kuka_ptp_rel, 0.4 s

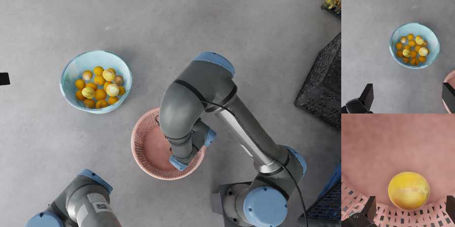R joints -45 -151 -131 12 90 -81, 372 -142 78, 0 0 -100, 82 57 0, 88. L joints -46 -54 -110 -84 71 40, 377 380 777, 48 0 -88, -1 -100 -1, 88. Camera 71 -5 1323, 31 -8 -95, -11 -99 5

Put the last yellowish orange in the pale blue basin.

R: PTP_REL {A1 0.06, A2 -8.10, A3 4.30, A4 3.80, A5 0.00, A6 0.04}
